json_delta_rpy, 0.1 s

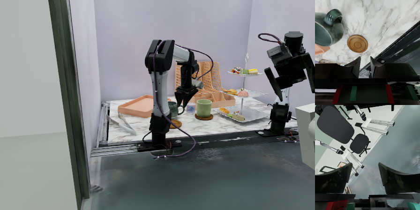R -282 -91 297, -76 56 -34, 65 61 -45, 88. L 187 137 125, 10 -9 -99, -84 -54 -3, 31. Camera -875 492 478, 93 -19 -30, -20 -98 0

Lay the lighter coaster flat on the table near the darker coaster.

{"left": {"position": {"x": -0.5, "y": 0.6, "z": -7.1}, "rotation": {"roll": 0.3, "pitch": 0.4, "yaw": -0.1}, "grip": 0.36}}
